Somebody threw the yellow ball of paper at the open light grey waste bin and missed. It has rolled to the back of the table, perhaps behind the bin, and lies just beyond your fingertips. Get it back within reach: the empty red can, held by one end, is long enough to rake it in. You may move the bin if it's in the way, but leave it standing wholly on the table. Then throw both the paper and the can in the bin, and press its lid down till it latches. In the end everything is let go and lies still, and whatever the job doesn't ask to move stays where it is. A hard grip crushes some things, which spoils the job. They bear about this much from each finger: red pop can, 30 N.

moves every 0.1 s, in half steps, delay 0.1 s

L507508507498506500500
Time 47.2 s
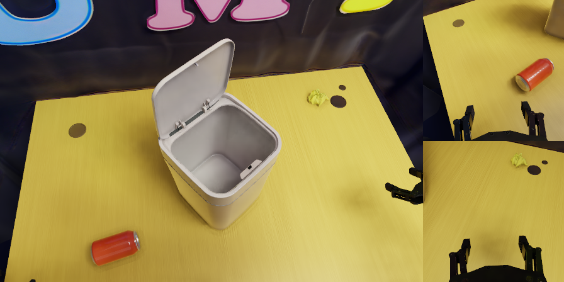C560 R612675326460560569586499550072e614652206 L400677269518560578597502477072e443647160

L512514516496512502500
L516516520496514502500e454472495
L518516520498516500500e451466492
L515522510494514501500
L513520512494512501500
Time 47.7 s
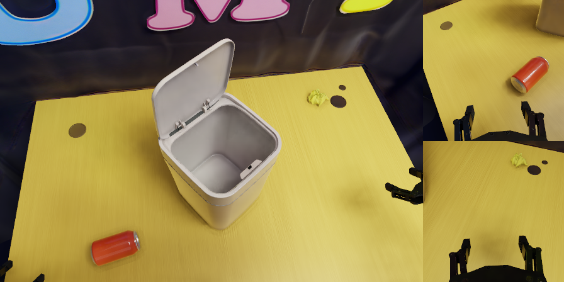C560 R612675326460560569586499550072e614652206 L403680273525561575594502466072e435643160

L514520516496514502500
L516518518496514500500e453474506
L516518518496514500500e449468508
L515522512494514501500
L514520514496514502500
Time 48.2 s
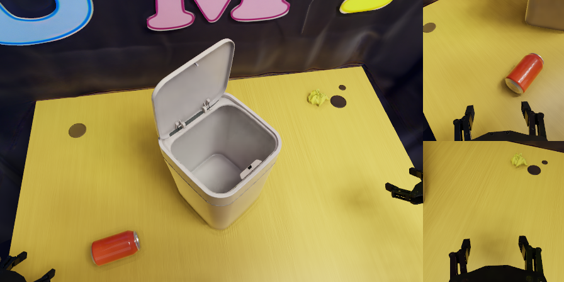C560 R612675326460560569586499550072e614652206 L407685277534564569589501455072e425638163

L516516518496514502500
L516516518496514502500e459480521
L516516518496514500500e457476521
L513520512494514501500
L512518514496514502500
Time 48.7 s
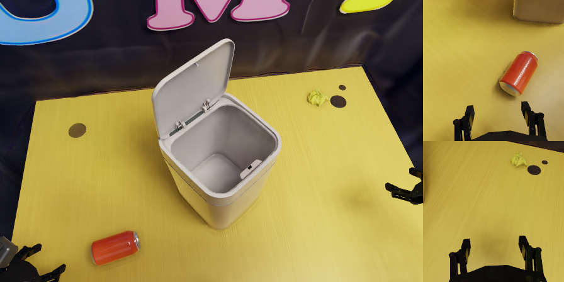C560 R612675326460560569586499550072e614652206 L410689281541567562583500445072e416634168

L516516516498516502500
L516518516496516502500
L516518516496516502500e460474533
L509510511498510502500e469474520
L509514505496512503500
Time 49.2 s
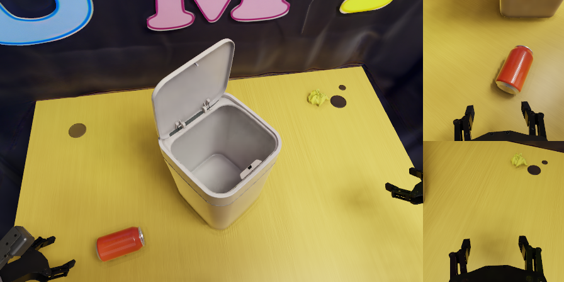C560 R612675326460560569586499550072e614652206 L414693286548569554575500434072e408631175

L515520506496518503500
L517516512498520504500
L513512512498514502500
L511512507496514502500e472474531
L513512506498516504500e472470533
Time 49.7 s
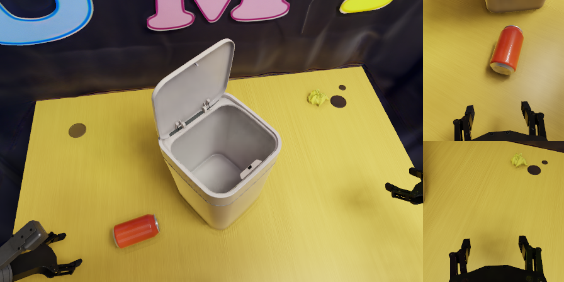C560 R612675326460560569586499550072e614652206 L418696287553572545565499424072e402628182

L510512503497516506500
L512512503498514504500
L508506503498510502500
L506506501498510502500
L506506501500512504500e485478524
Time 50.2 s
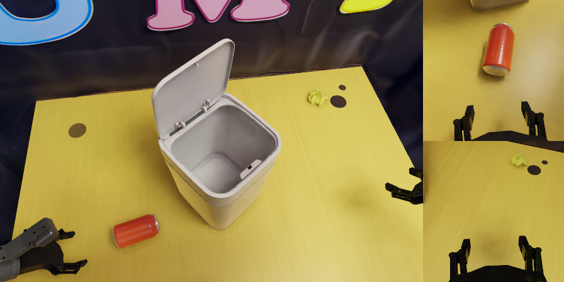C560 R612675326460560569586499550072e614652206 L421699288556574537556499417072e398623189

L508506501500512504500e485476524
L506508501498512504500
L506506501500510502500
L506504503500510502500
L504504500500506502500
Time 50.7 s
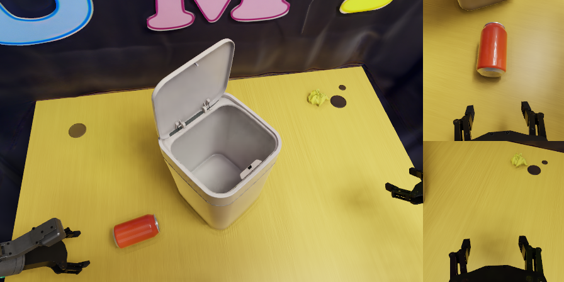C560 R612675326460560569586499550072e614652206 L423701288558576530547500412072e395620194

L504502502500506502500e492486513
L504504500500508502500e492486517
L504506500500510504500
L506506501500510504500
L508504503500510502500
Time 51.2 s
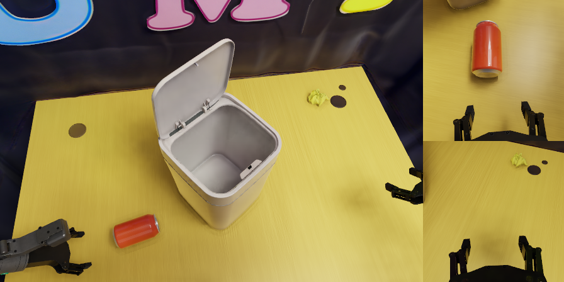C560 R612675326460560569586499550072e614652206 L424702288558578525540500408072e394619197

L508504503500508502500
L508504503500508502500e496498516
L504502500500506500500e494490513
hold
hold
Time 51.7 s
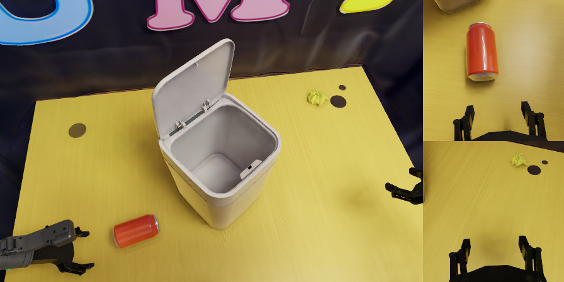C560 R612675326460560569586499550072e614652206 L425703288559578521534500406072e394620200

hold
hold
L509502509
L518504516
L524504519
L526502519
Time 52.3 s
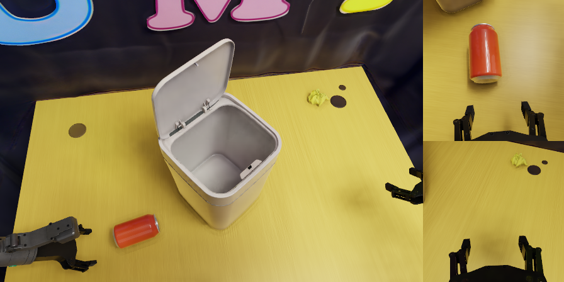C560 R612675326460560569586499550072e614652206 L427704290558578522534500406072e394622201

L526502519e502508516
L517502512e498498514
L515502512
L518502514498498500500
L524504517
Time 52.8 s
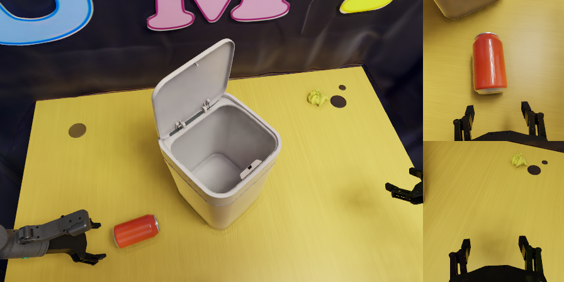C560 R612675326460560569586499550072e614652206 L432704294558578521534500406072e395625204

L526504519
L526504519
L517502512e499500512
L513510508e499498512
L509518505
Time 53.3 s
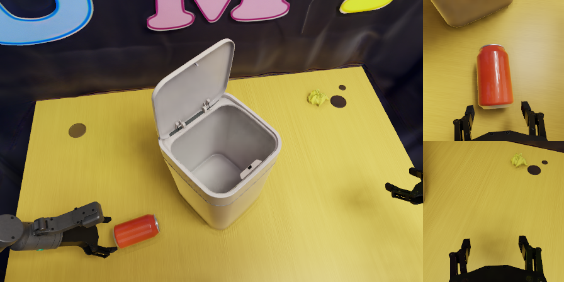C560 R612675326460560569586499550072e614652206 L437706298559578521535500406072e397629207

L513520506
L513518508
L511516507
L509514505
L506508503
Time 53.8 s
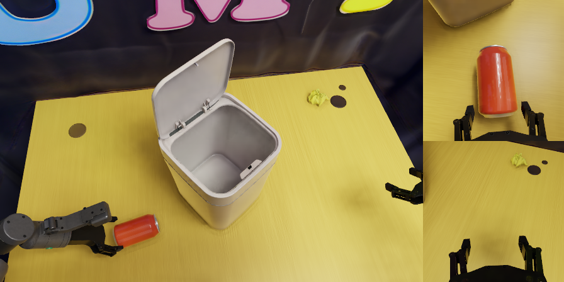C560 R612675326460560569586499550072e614652206 L440710300559578521535500406072e398632209

L506508503
L504512502e499496508
L506514501e497496508
L502512500
L504510500
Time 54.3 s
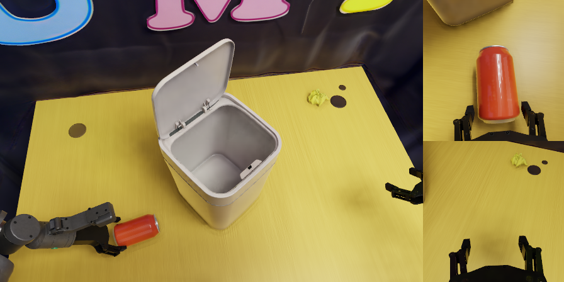C560 R612675326460560569586499550072e614652206 L441713300558578521535499406072e398632211

L504510502
L504508500
L504508500
L504510500
L504510500
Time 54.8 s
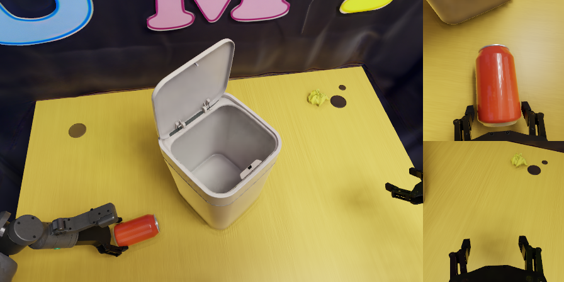C560 R612675326460560569586499550072e614652206 L442715301558578521535499406072e399633211

L504508502
L504508502
L504508502
L504508500
L506508501
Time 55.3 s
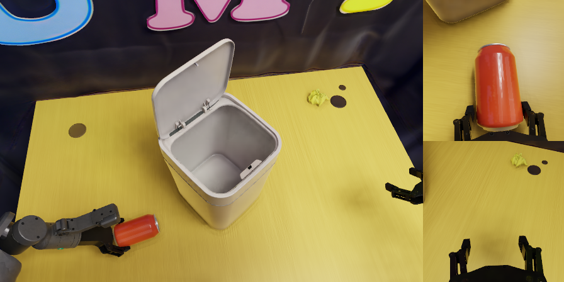C560 R612675326460560569586499550072e614652206 L442717301558578521535499406072e400635212

L504506500
L502504500
hold
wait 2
L502500500500500500495
L500500500500500500495
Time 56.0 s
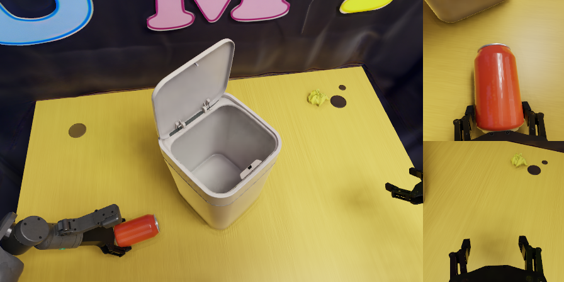C560 R612675326460560569586499550072e614652206 L443718301558578521535499406072e400635212

L500500500500500500492
L500500500500500500492
L500500500500500500492
L500500500500500500492
L500500500500500500495
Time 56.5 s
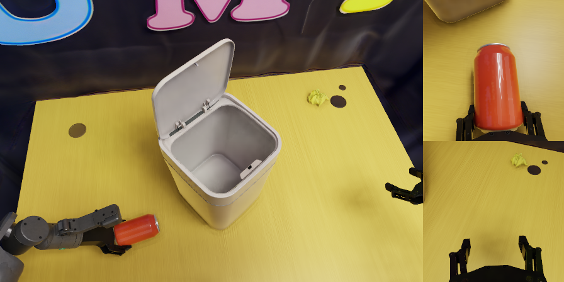C560 R612675326460560569586499550072e614652206 L443718301558578521535499406064e400635212

L500500500500500500495
R489502495500496500500 L504498498500500500506
R477504491500492500500 L506494497
R471506486498490502500 L506492497500502498500
R471506486498490502500e516482486 L507494495500504498500
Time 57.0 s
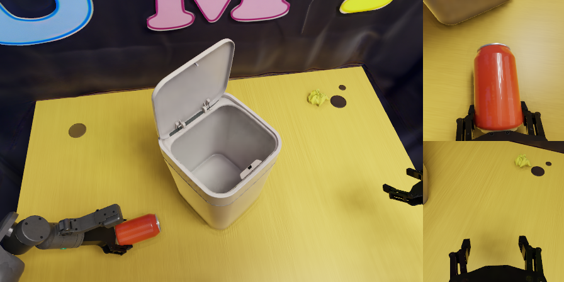C560 R610675325458560568585499553072e614651206 L444717301559578521534500406064e400635212

R471506486500492502500e518478482 L507492495
R474508485498490500500 L507492495500502498500
R472508485498490500500 L507492495
R473504489498492500500 L505494495498504498500
R473506489498492502500 L507492495
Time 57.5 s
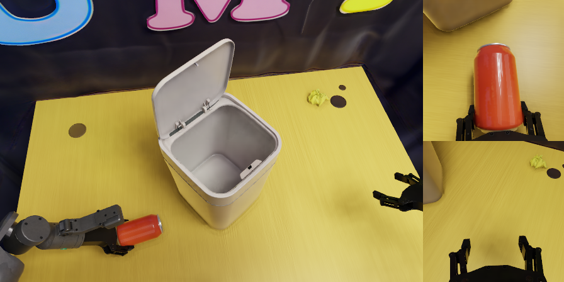C560 R603676322452560564580501559072e617648203 L446715300560577520532499405064e400635212

R471506486500490502500e515482492 L506492499500502498500
R471506486500490500500e517480490 L508492497
R474510485498490498500 L509492495500502498500e492488501
R471506486498490500500 L509492495500504498500e492486501
R471504486498490502500 L507492495
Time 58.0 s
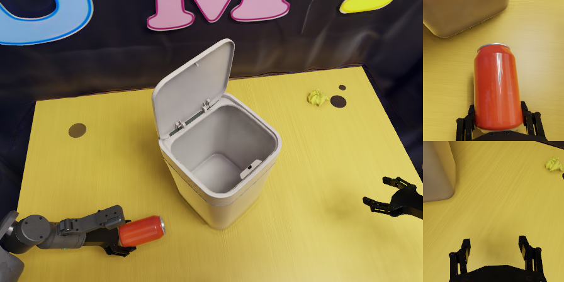C560 R596677320447560560575502566072e619646201 L448714299562576519530499405064e399634212

R471504486498490502500 L509490495500502498500
R473504489500492502500e515484496 L507492495500502498500
R473504489500490500500e517482496 L507494495500502498500
R474510485498490500500 L511494493500504496500
R471506486498490502500 L511494491
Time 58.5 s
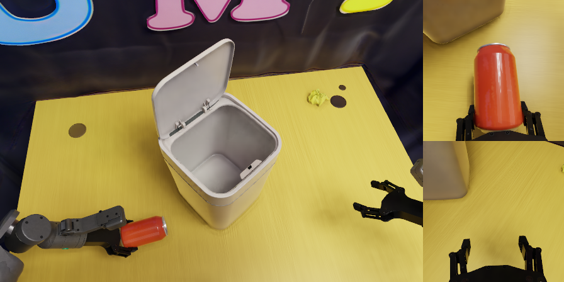C560 R589678317441559555570503571072e621643201 L450712299563575518528499404064e398632212

R472506485498490502500 L511496493
R471504486500490500500 L511494493500502498500
R471504486500490500500e512486497 L511494493
R471506486500490502500e514484498 L511494493500504498500
R475508487498492500500 L511494493
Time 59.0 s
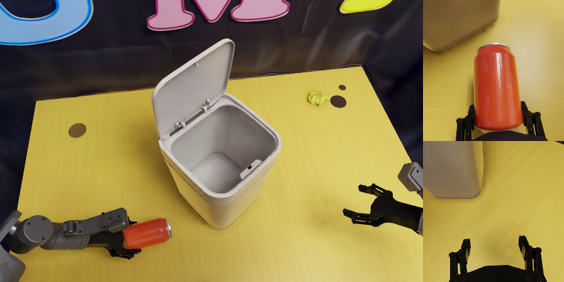C560 R582679314436559550564504577072e622642201 L452710297565574517525499403064e398632212

R475506487498492500500 L511496493500502498500
R473504487500492502500 L513496493500502498500
R472506485500492502500 L513496492498502498500e496490503
R472506485500490502500 L513494492498504498500e494490503
R472506485500490502500e510490501 L513494493
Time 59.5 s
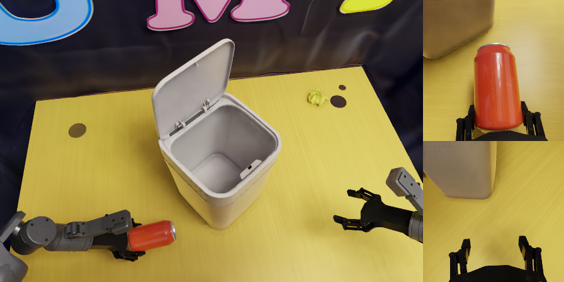C560 R576680311432558545558505581072e623641201 L456709296567573515523499403064e398631212

R473506487500492502500e512488501 L515494494500504498500
R474506485500490500500 L513496492
R473504487500492500500 L513496492500502496500
R473504487500492502500 L515496492
R473504487502492502500 L513498492500502498500
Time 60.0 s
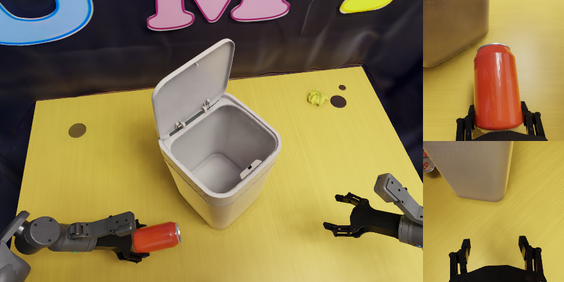C560 R569681307428557540552506585072e625639201 L459708295569572514521499402064e398631212

R473506489502492502500 L513496490500504498500
R471504488502490502500 L513496490
R473504489502490502500 L515496490500504498500
R473504487500492502500 L515498490
R473504487500492502500 L515498490498502498500
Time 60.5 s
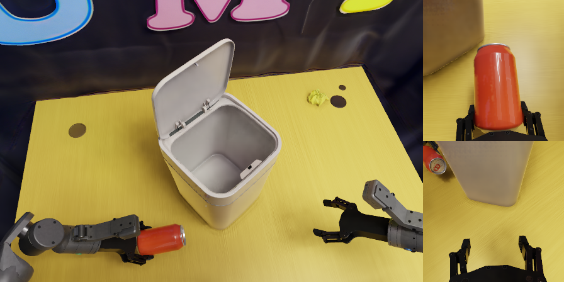C560 R562683304424555535545506589072e625640202 L463706293570570513518500402064e398631211

R473502489502492502500e509494507 L515498490498502498500
R473502489502492502500e509494507 L515498492500504498500
R474506485502492502500 L517496490
R474506485502492504500 L517496490498504496500
R473504487502492504500 L515498490
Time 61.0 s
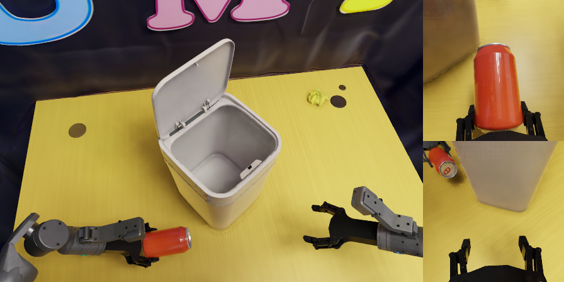C560 R556684301421553530539506592072e626639203 L466705291571569511516500401064e398631211

R473504489502492502500 L515498492
R473504489502492502500 L515496490500502498500
R471502486502492504500 L516496488500504498500
R475504489502492504500 L515496490
R475504489502492502500 L515496492500504498500
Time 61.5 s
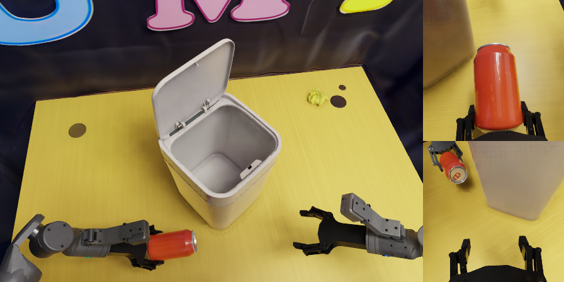C560 R549685298417550525532505595072e625641204 L470704290573568509513499401064e398632211

R473504487502494502500 L515498492
R471504486502492504500 L515498490498502496500
R471502486502492504500 L515496490498504496500
R473504489502492502500 L515496490
R473504489502492504500 L517496492500502498500
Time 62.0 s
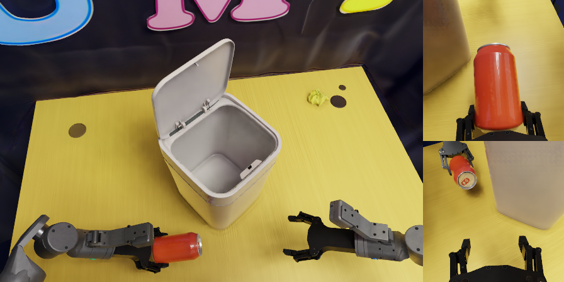C560 R543686294415548520525505597072e625642206 L473704288574566507511499401064e398632211

R473502489502494504500 L517496492500504498500
R475504487502494502500 L513498490
R473504487502492502500 L513496492500502498500
R473502489502492504500 L515496492500502498500
R473502489502492504500 L515498490500504498500
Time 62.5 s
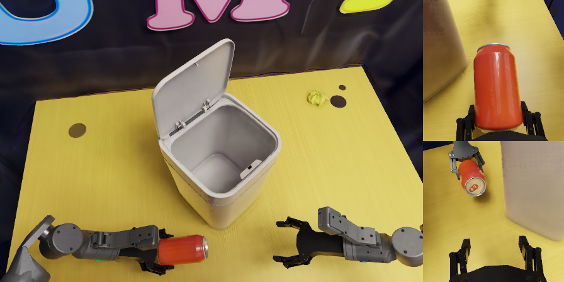C560 R536687291412546515519504598072e624644208 L477702287575565506508500400064e399633211

R473504489502494504500 L515498490
R471504486502494504500 L517496490498502498500
R473506487502492504500 L517496490498504496500
R473504489502492502500e500504514 L515498490
R475504489502494502500 L513498492e498494504
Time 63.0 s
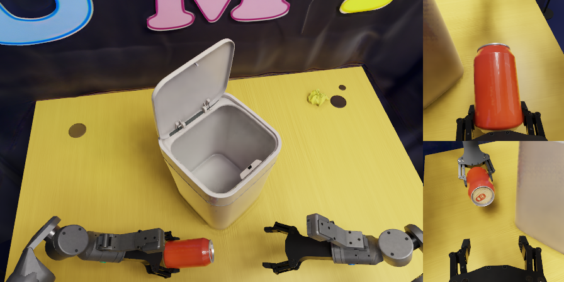C560 R529688288410543510512503599072e622646209 L481701285577564504506500400064e399634212

R479502489502494502500 L513496492500502498500e498494504
R481504492502494502500 L511496493
R481502492502494502500 L511496495500502498500
R483502492502494502500 L509496495
R485502494 L509496495500502498500
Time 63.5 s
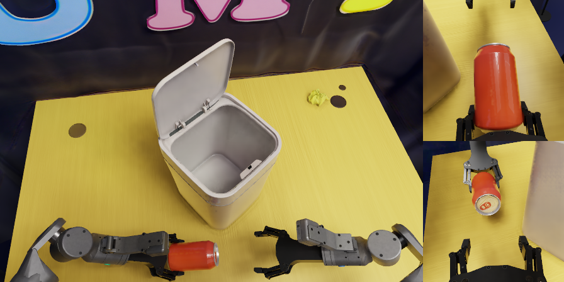C560 R524689285409541506507502600072e621647212 L484701283578563503504500400064e399633212

R485502494500496502500 L509498495
R487502494 L509498495
R489502495502498502500 L509498495500502500500
R489502495502496502500 L506498497
R490502497 L506498497
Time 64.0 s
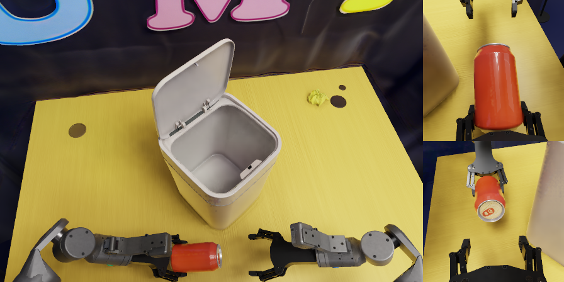C560 R521689284408540503504501600072e620649212 L485700283578562502503500400064e399634212

R490500497 L504498497500502498500
R491500495500498502500 L504498497
R490500497 L504500497
R490502497502498502500 L504500497
R490502497e503500508 L506498497
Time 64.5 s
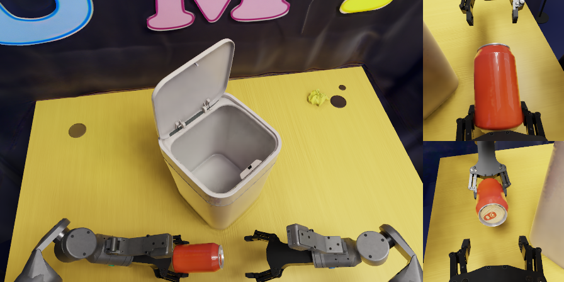C560 R519690283408539502502501600072e619650213 L486700282579562502502500400064e399634212

R492502497500498500500e505498511 L506498497
R493502495500496500500 L504498497500502500500
R493502495 L504500497
R493502495502496502500 L506498497
R494500497 L504498497
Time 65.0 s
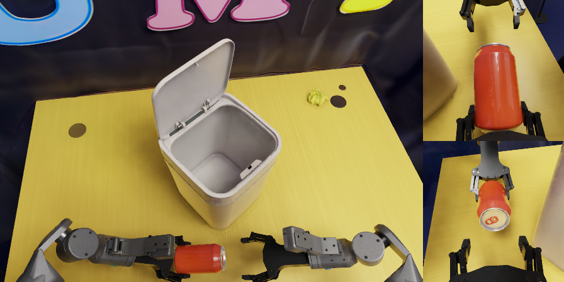C560 R517690282407538500500500600072e619650215 L488700282579562501501500400064e399634212

hold
hold
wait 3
R472504501
R449508502
R447506504
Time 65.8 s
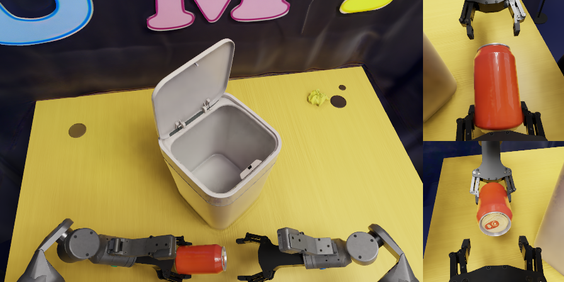C560 R513691282407538499499499600072e618652216 L488699281579562501501500400064e399634212

R461504503
R469504502
R476506501
R480506502
R482504502
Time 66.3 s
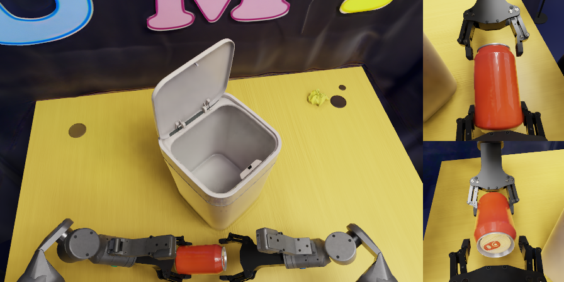C560 R504692282407537499499499600072e612656218 L488699281579562501501500400064e399634212

R486502500
R488502501
R490504501
R490502503
R490502503
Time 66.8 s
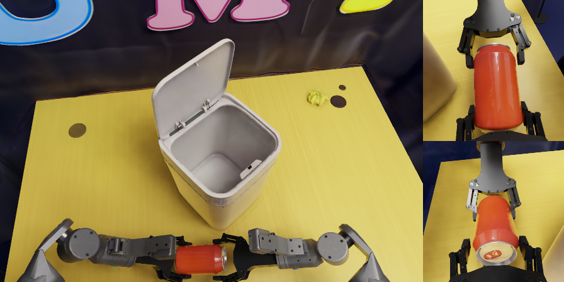C560 R501693282407537499499499600072e610657219 L488699281579562501501500400064e399634212

R492502501
R496502500498502500495
R500500502498502500495
R500500502500500500492
R500500500500500500492
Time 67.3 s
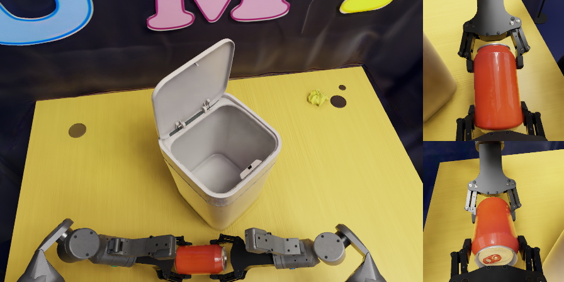C560 R500694282407537499499500600067e609658219 L488699281579562501501500400064e399634212

R500500500500500500492
R500500500500500500492
R500500500500500500495
R500500500500500500495
R500500500500500500506
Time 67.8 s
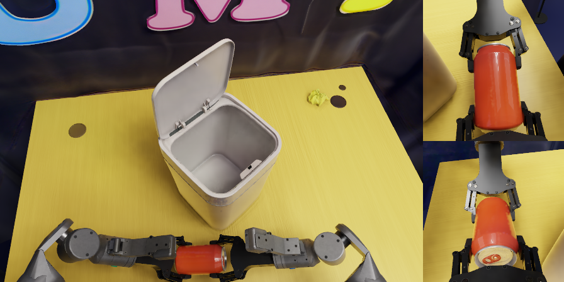C560 R500694282407537499499500600064e609658219 L488699281579562501501500400064e399634212

hold
hold
hold
R500500500500500500504 L500500500500500498514
L500500500500502498509
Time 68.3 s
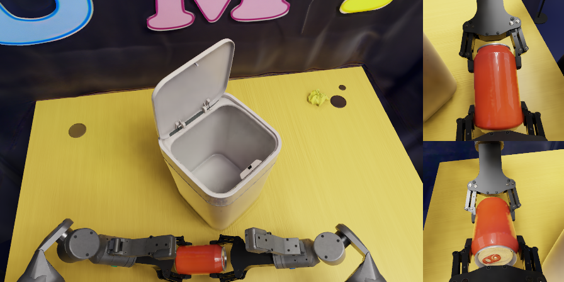C560 R500694282407537499499500600064e609658219 L488699281579562501501501400065e399634212

L500502500500500500506
hold
hold
hold
R508498499 L490492499
R516496500 L480486500
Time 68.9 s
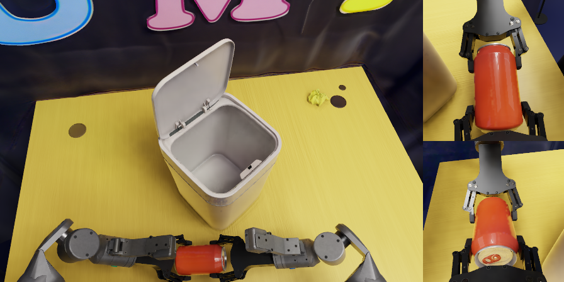C560 R500693282407537499499500600064e609658219 L488699281579561501501500400072e399634212

R522496501 L476482501
R524496501 L478482499
R524496501 L478480499
R524496501 L476480499
R522496501 L476482499
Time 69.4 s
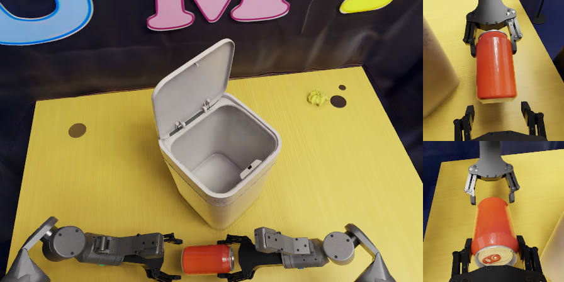C560 R504692282407537499499500600064e612656218 L482695281579561501501500400072e397630211

R522496501 L478482499
R516498502 L486488500
R520502504498502500500 L494496499
R525504507496504498500
R531508510497506496500
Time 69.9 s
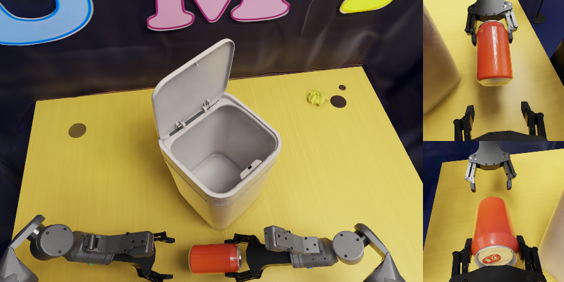C560 R509691282407537500500501600064e615654217 L478692281579562501501501400072e395626210

R531506508496504498500
R531506508496504498500
R531508510498506496500
R531508510498506496500
R527506507 Le497490508
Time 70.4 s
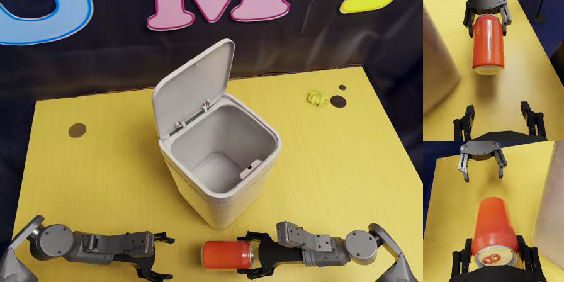C560 R516693284408539503504504600064e618652215 L478692281579561501501500400072e395626210

R527506507496504498500 Le495490507
R529508508496504498500
R531508510497504496500
R531508510497506496500
R531508510496506498500
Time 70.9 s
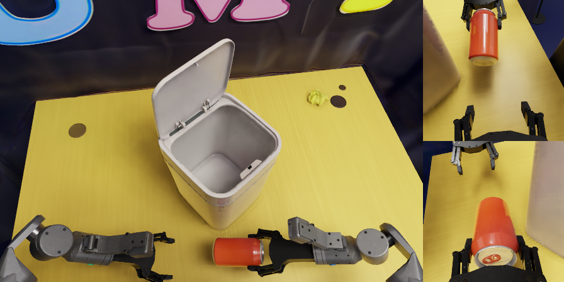C560 R523694286409541505508506599064e620650214 L478692281579561501501500400072e395625210

R531508508496504498500
R531508510497504496500
R527506507
R527506507498504498500
R529506510496506498500
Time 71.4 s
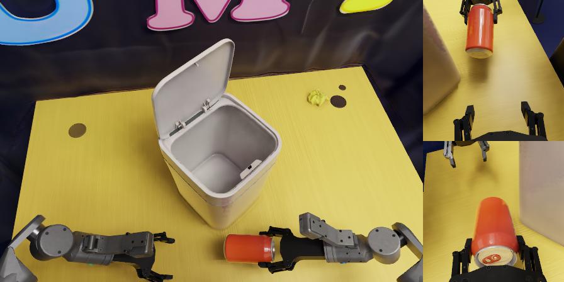C560 R529695288410543507512509599064e622647213 L478692281579561501501500400072e395625210

R531506510496506498500
R531508510497506496500
R531508510497506496500
R531506510496504498500
R531506510496504498500
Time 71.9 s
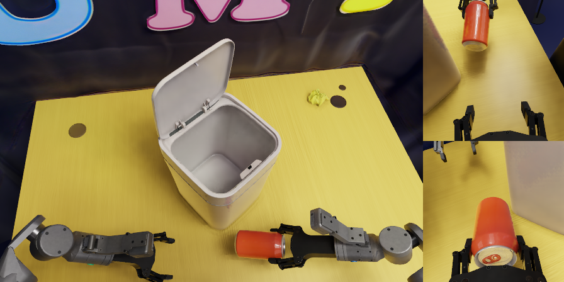C560 R536697291411545510517512598064e623646212 L478692281579561501501500400072e395625210

R525506509 Le497492508
R525506509498506498500 Le497492508
R527504513498508496500
R528504515498508496500e514488504
R528504515498506498500e513488506
